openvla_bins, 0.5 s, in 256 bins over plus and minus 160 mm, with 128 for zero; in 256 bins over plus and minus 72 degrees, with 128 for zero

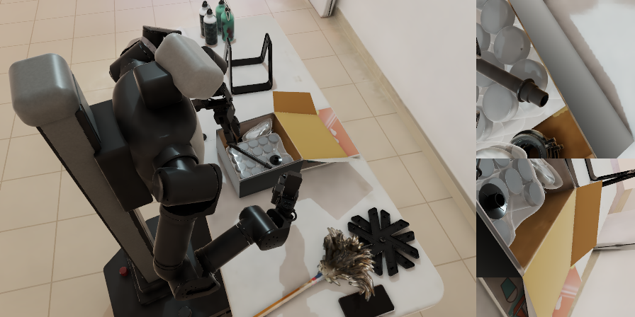R 182 62 1279, 20 -47 86, 95 29 -6, 0. L -6 -77 1390, 32 66 68, 23 -75 62, 43. Camera 1242, 0 -59 -81

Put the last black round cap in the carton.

128 128 128 128 128 128 0 57 76 168 114 63 84 121
